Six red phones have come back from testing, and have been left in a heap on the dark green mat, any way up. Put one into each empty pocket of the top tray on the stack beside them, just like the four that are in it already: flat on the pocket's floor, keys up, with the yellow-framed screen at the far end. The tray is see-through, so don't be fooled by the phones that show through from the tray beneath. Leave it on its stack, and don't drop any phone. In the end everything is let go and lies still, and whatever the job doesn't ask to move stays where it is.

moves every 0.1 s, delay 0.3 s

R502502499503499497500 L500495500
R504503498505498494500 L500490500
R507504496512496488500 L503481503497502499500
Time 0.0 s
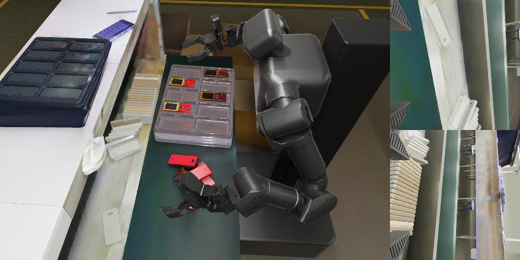C550 R483697536406527477478505597108e615712524 L473733370423558527532498595108e600716362

R510506495518494484500e479481568 L506476506495504497500
R510503495519492484500e466476575 L512473512491508494500
R511505497518492483500 L518474516487511491500
R507501499515492486500 L515481515489510493500e472478454
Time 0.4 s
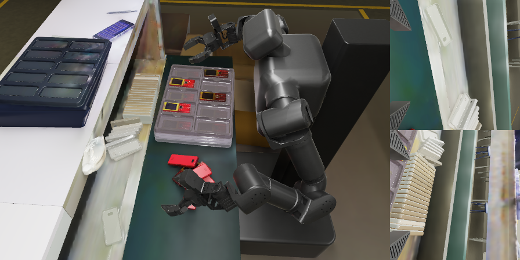C550 R487701534414546477473496596108e610709537 L475728371426562528535499594108e595715356

R503497501513493489500 L510488510492508496500
R508505501513491484500 L512494504491507494500
R513510497515487479500e470406555 L514496505490508492500
R515513495516484476500e461399543 L522495512488513488500e463427443
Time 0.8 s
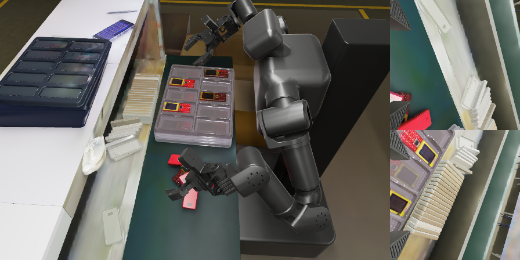C550 R491703532429567481460484590108e595692563 L481722379437572529549507587108e585707340

R517516495516483474500 L529493517485518485500e451411445
R517514495515482473500 L536492524484525481500e439397455
R517513494513482473500 L539492528484528479500e430392473
R513511496510485478500 L531495522488524483500
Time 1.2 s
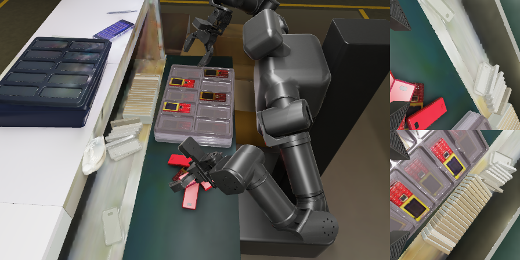C550 R496707529457589485437483576108e580660579 L489721384452583528563511577108e574684324

R510509498507488483500 L526498518492520486500
R507506499504493490500 L515498511496512492500
R504504500502496495500 L506499505498505497500
R502502500 L502500502
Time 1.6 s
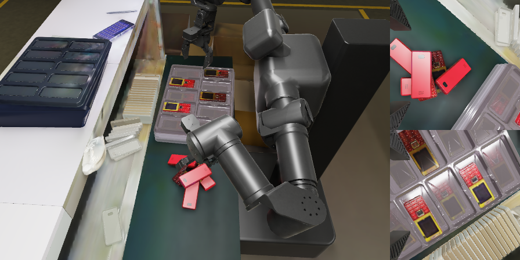C550 R502711527490599491419497558108e563638580 L503718394484596524588502548108e554654316

Re500494499
Re500495499
hold
hold
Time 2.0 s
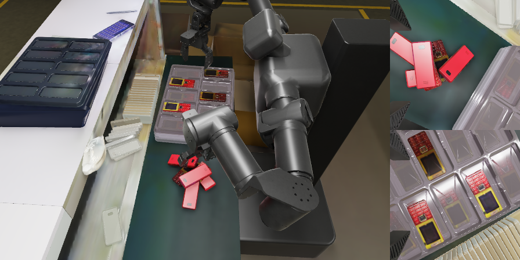C550 R503712527495600492417500556108e559635578 L504717395488597523590501544108e550647317

hold
hold
hold
hold
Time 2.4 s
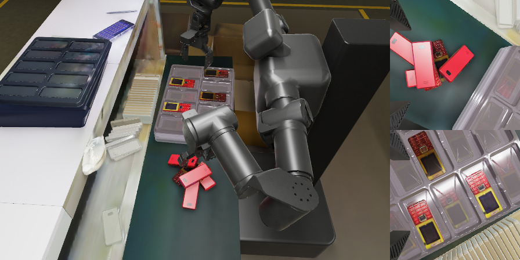C550 R503712527495600493417500555108e559634578 L504717395488597523590501544108e550647317

hold
L500502500499503500466
L499503500499505501466
L500505500498511502469
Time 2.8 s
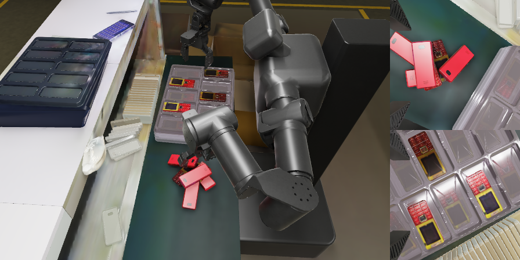C550 R503712527495600493417500556108e559634578 L504717395488597523590501544107e549647317

L499506500497516503482
L500507501497519503495
L501509501497520503500
L504511501497519502500
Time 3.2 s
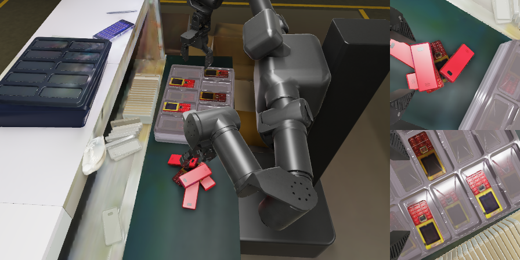C550 R503712527495600493417500555108e559634578 L503719395488597522595505531074e550647317

L504511501497519502500
L503512500496522502500
L503513500496524502500
L503517500495529503500
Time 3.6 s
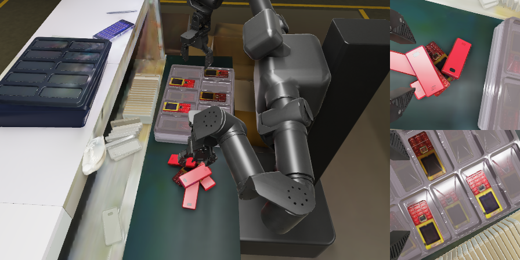C550 R503712527495600493417500555108e559634578 L501722395488597520599512503074e551652316

L500518499494533504500
L499519498494535503500
L496518496494536503500
L495516495494532503500
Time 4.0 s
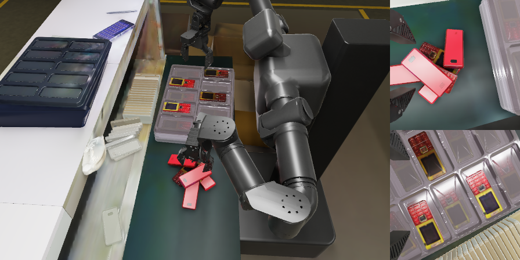C550 R503712527495600493417500555108e559634578 L500727395489598518590517460074e553657316

L495514496495527503500
L497509498497517502500
L498505498498508501500
L499502499499503500500
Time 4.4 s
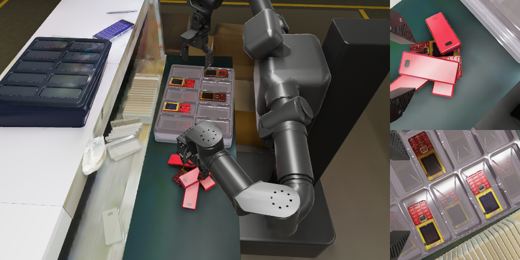C550 R503712527495600493417500555108e559634578 L499733394492599515561516422074e550654317

hold
hold
hold
hold
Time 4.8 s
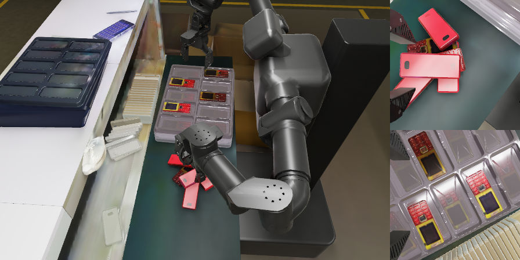C550 R503712527495600493417500555108e559634578 L498735394493599513555515418074e547652317

L499506501499501502500
L499512502497501503500
L500519503497500502500
L500523504497501501500
L501522502
L501519501
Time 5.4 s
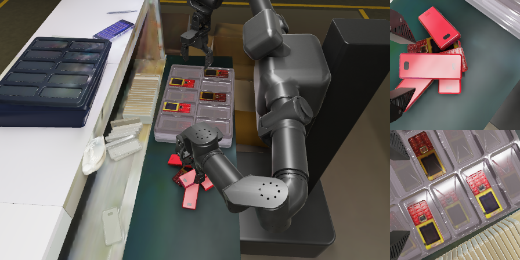C550 R503712527495600493417500555108e559634578 L497739395489599511554515417074e544651319

L500514500
L500510500
L499506500
L499503499
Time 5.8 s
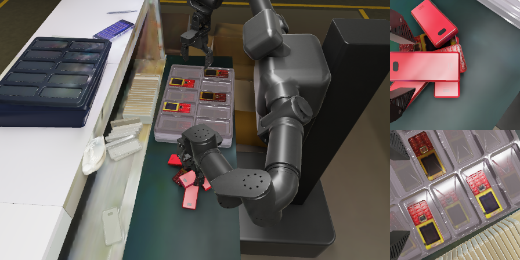C550 R503712527495600493417500555108e559634578 L498746396489599510553514416074e538649321

hold
hold
L500501500500499501491
L500501500500499501491
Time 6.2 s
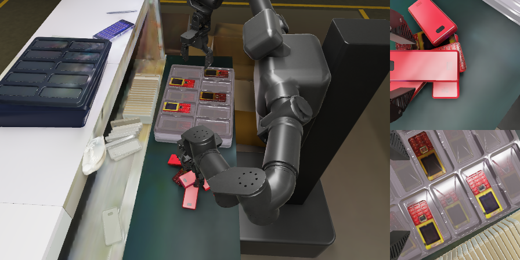C550 R503712527495600493417500555108e559634578 L498748396489599509553513416074e537648321

L501501500500500500465
L499500500500500500469
L499499500500500500477
L500498500500500500483
L500490500500500500483
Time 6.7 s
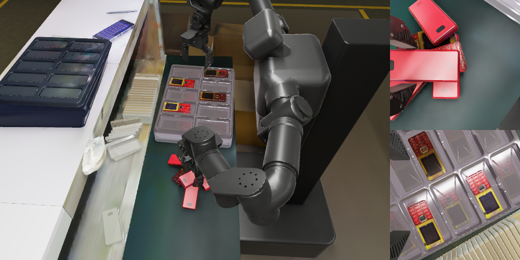C550 R503712527495600493417500555108e559634578 L497748396489599509554514417055e537649321

L499481500500500500483
L497473502
L497471502
L497477502
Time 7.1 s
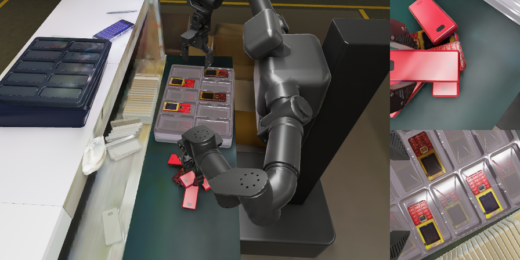C550 R503712527495600493417500555108e559634578 L498744395490599509554513417055e539648320

L497484501
L498492500
L498497501
hold
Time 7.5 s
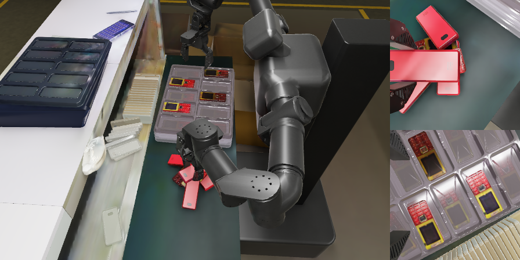C550 R503712527495600493417500555108e559634578 L498736396490599509554513417055e541648319

hold
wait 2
R500499498498499500477 L500496508504498500490
R500498496497498501477 L500493515507497500490
R499496491492495502480 L500487532515493499490
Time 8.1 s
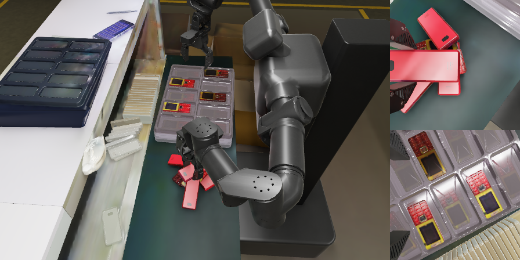C550 R503712527495600493417500555108e560635578 L498736396489599509554513417055e542648319

R499494485488491503490 L500482547522490498490
R500492479483488505500 L501478556526489497490
R502491475480486506500 L502477559528488495490
R503490471476484508500 L502477560529488493490
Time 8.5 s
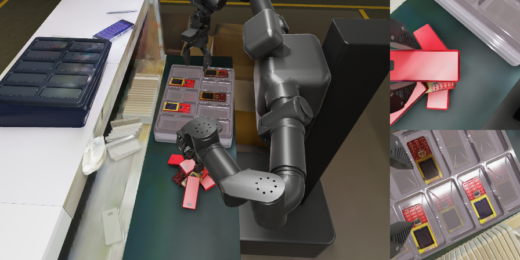C550 R503711523495598482413504548085e566642580 L498731409489595529562529427055e543649319

R503490468473483510500 L502478560528489492490
R503491468472484512500e544558486 L503479560528491491490
R502490470472486513500e537551482 L504479560528492490490
R501488469472487515500 L504480560528493488490
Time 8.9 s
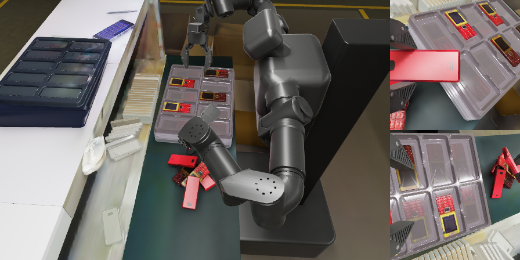C550 R504705509492583445402503520085e582664579 L498719438489573568577549460055e538649321

R500488470472488516500 L504480560528494487490
R501490470473490517500 L504483554525496487490
R501490470473491518500 L505485549523498488490
R500491474477494515500 L503491533516499492490
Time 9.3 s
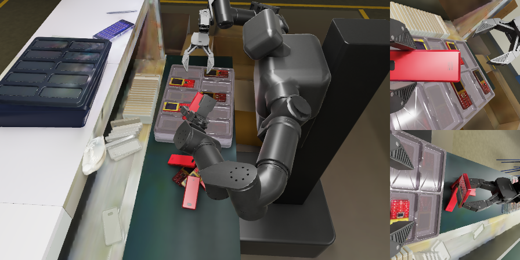C550 R504700497490557419401487502085e593680573 L499710460490545589587548486055e528650327

R499494479481496512500 L502497518508499495490
R499496488489498508500 L499498507503499498490
R499499495495500503500 L501498503
hold
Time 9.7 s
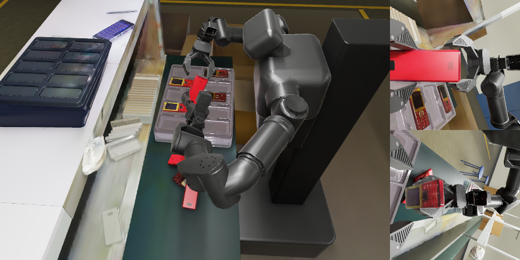C550 R505695486490526404407464500085e596692565 L500706474491524597592539499055e516655336

hold
hold
hold
hold
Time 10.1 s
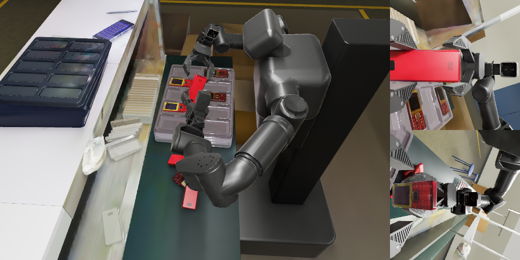C550 R505695485490522403408462501085e596696563 L500705475491524597592539499055e515656337

R499502495
R498503490
R499503485
R500503483499499499500
R500503485
R500503488
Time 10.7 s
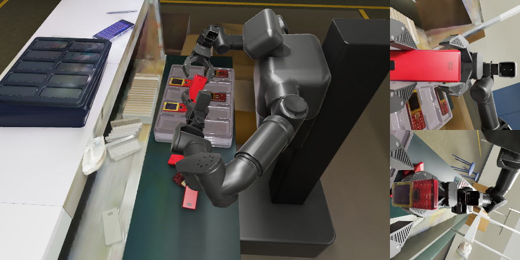C550 R504696482489522403408462502085e595697562 L500705475491523597592538499055e515656337

R500501492
R501500495
R500500498
R500500499
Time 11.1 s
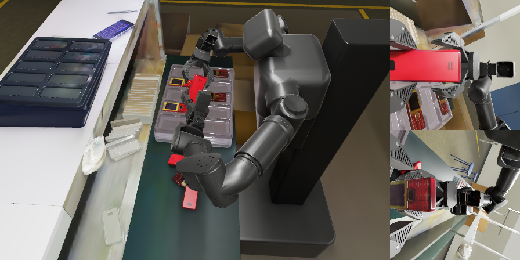C550 R504697477490521403407463501085e594698562 L500705475491523597592538499056e515656337

R500500499500500500481
R500500499500500499481
R500500499500500499460
R501500499500500500466
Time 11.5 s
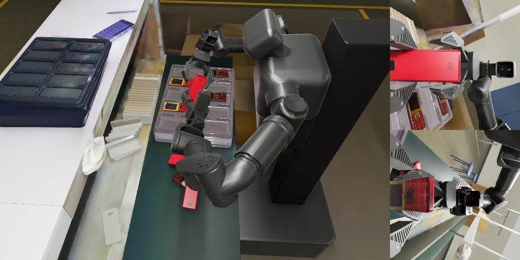C550 R504697476490521403407462501082e594698562 L500705475491523597592538499056e515656337

R501500499500500500477
R500500499500500500484
R500500499500500500484
R501500499500500500484
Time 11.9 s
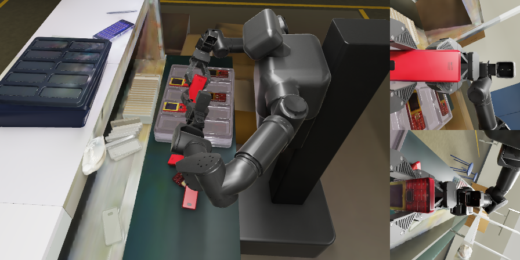C550 R504697476490521403407463501055e594698562 L500705475491523597592538499056e515656337

L500501499500500500529
L500500499500500500529
L500500498500500500525
L500500497500500500511
L501498489
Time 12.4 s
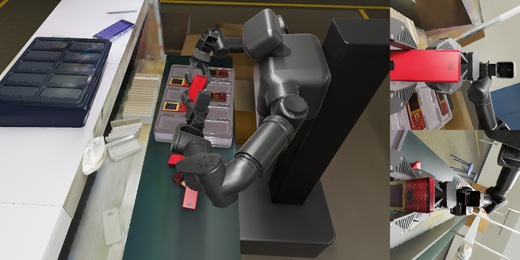C550 R504697476490521403407463501055e594698562 L500705475491523597592538499072e516656336

L502496480
R499503508504500503490 L500498473497500504500
R498506515507500507490 L499501471494501507500
R495514532517500515490 L493512470484504517491
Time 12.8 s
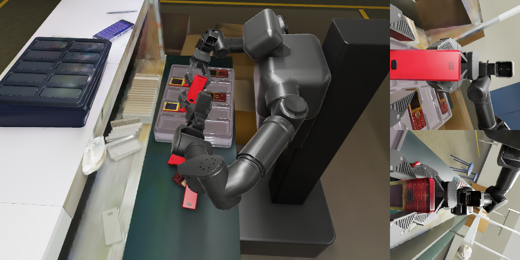C550 R504697476490521403407463501055e594698562 L501704471492523597592538499083e519656333

R493520546525499521490 L489521469476507525491
R490522558530497524490 L485524468472512530492
R490524562532495525490 L484528466469516532500
R489524564534493525490 L483529465467519531500
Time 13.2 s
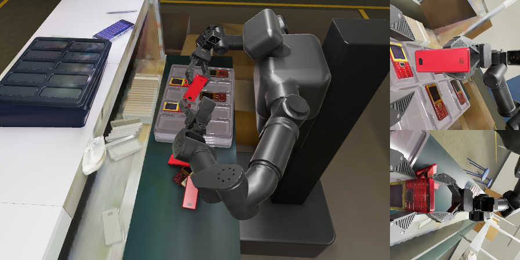C550 R503703487486540409416446489055e594695564 L499710459491541591581556482078e527651327

R489523564534492524490 L484529465467522529500
R489522564535490522490 L484529465466525525500
R489522564536489520490e493484512 L484530464465527522500
R489520564537488518490e493482513 L484530465466530519500
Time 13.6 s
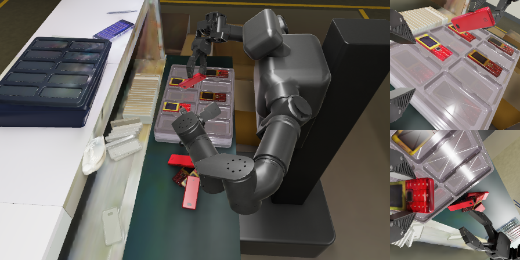C550 R500715515473574439445436447055e593690568 L493725442487578562534562429074e524640331

R491521564537487516490 L484531464465531515500e467475545
R492521561536486513490 L485527468470527510500e471482545
R490519559536486511490 L489522476475522506500
R491513545528489508490 L493514483484513504500
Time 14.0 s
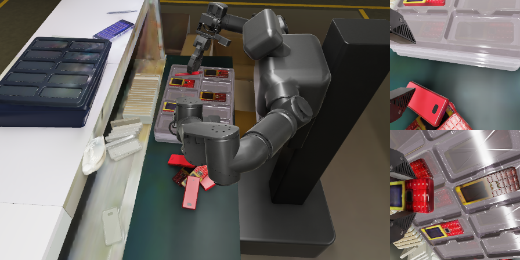C550 R497725538462589473469460414055e590688570 L488736429483595528490526404074e515630343

R493508530519493505490e498501499 L497508492493506502500
R496503515510496503490e503495503 L498503495497502500500
R499499506504498501490 L499502497
R500499502 L499501499
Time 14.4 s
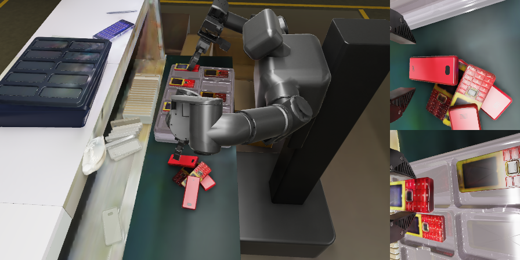C550 R494732557454589503486496401055e588689570 L485742423481598509468503405074e507626356

hold
hold
hold
hold
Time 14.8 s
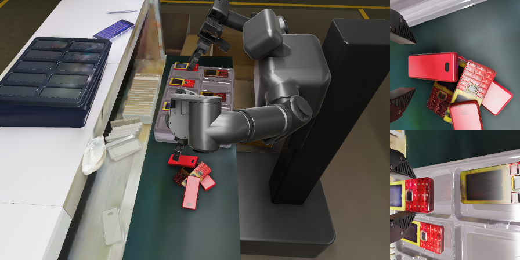C550 R494732559454588506488500401055e588689570 L485742422482598508467501406074e506626357

R499505501 L499505499
R499511501 L498510500500500499500
R499517499 L498516500
R498519499e506503497 L497520500500500498500
R498516498e508497501 L498520500
R501512500 L498518501
R501509500 L499514501
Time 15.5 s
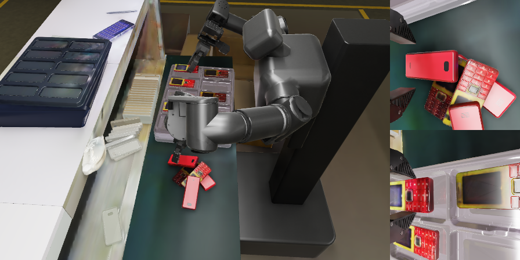C550 R493738559453588505488499401055e588691568 L484748422483598508467502406074e505629359

R500507498500501500490 L499510501
R499503498e506486508 L499506500
R499501498e508480511 L499503500
R502500501 L500502500
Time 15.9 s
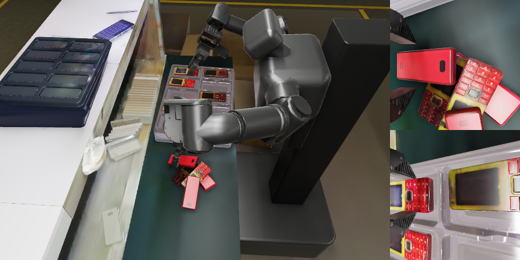C550 R493741559454588506487500401055e590690569 L483753423484598508467502406074e503632361

R502501500
R500500500500500500514 L500501501500500500491
R500500500500500500506e504486507 L500500501500500500491
R500499500e504483508 L500500500500500500465
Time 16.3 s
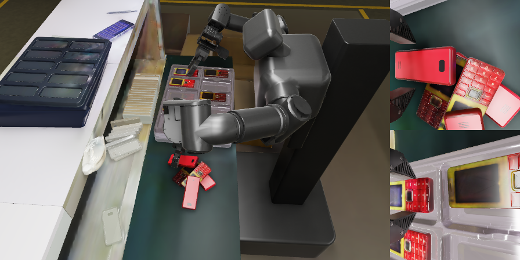C550 R493742559454588506487500401055e592686571 L483754423484598508467502405074e502633361

R502500500 L500501500500500500469
R501492500 L500500500500500500477
R499483500 L500499500500500500484
R498477501e499476511 L500489500500500500483
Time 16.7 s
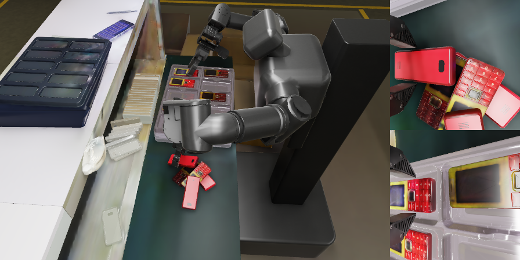C550 R493741559454588507487501401061e593682573 L483754423484598507467502406055e502633361

R498475500e499474511 L500479500500500500483
R499483500 L498469501
R499492499 L497465501
R499498498 L497469501
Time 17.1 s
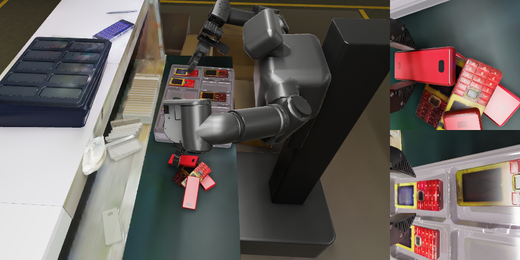C550 R493733559454589507487500401061e592678574 L484751422485599507468502405055e503631360

R498499498 L497474501
R498499498 L499486501
R499499498 L498494501
R499500498
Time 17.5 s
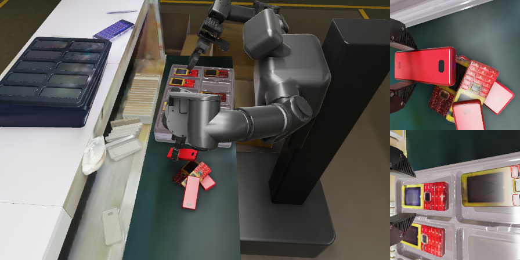C550 R493731559454588507487501401061e592675576 L483740422485599507468502405055e506625358

R499500498
Re501494502
hold
hold
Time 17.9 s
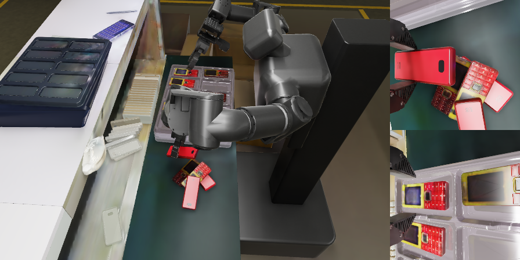C550 R493731559454588506487500401061e592675576 L483739423484598508468502405055e507624358

hold
hold
hold
hold
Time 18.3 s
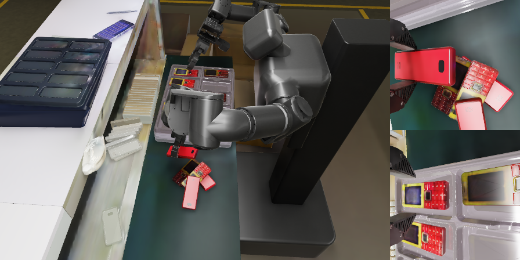C550 R493731559454588506487500401061e592673576 L483738423484598507467502405055e507624357

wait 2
R499496493499496499524 L501497505504496498490
R498493486498493499524 L501494509507492495490
R496485470495486498519 L499487520515483489490
R495478456492480498507 L499482529522475484490
R493472447490475500500 L498478534524470478490
R492471443489473501500 L499477536524469473490
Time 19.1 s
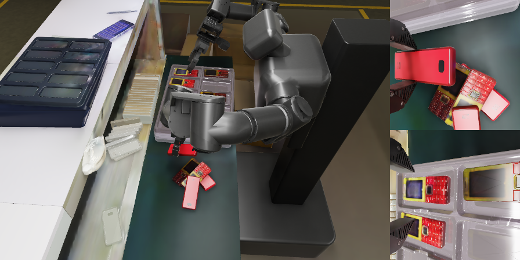C550 R493728552455589498498496400083e588670578 L484735427491598517480515403055e509626354

R491469444490473503500e473469506 L497477537522470470490
R492469444490474505500e477468504 L498478535520471467490
R493469443489474508500 L499478536518473464490
R494471442489475509500 L500479535517476462490
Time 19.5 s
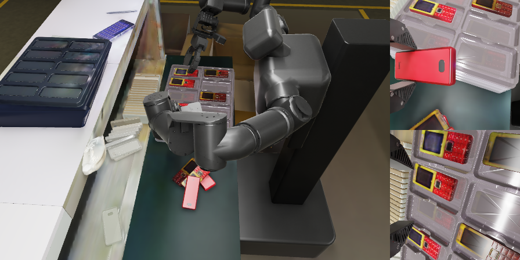C550 R490717528461586467535480408084e578661581 L485725442512586550534544417055e510633348

R494471441488476511500 L501480535515480459490
R495472441487477512500 L502481535513482457490
R496473443487478513500 L501482534511486459490
R497475444487480514500 L503484531510490461490
